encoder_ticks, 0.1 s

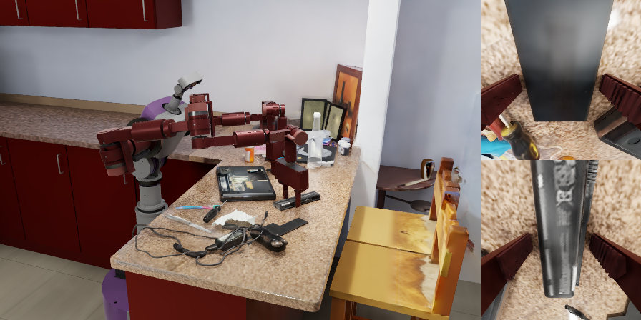R joints 40 93 -15 -40 110 85 -11, 631 -95 17, 5 6 -100, 79 -62 0, 70. L joints -32 64 -7 -94 -94 99 -39, 497 230 12, 1 0 -100, -49 -87 -1, 92. Camera 983 -1678 778, -32 88 -34, 94 34 0
2504,3103,1880,1598,3300,3010,1920,70,1681,2775,1964,979,984,3173,1608,92

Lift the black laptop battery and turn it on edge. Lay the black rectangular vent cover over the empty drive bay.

2504,3103,1880,1598,3300,3010,1920,70,1682,2774,1963,978,984,3172,1610,92
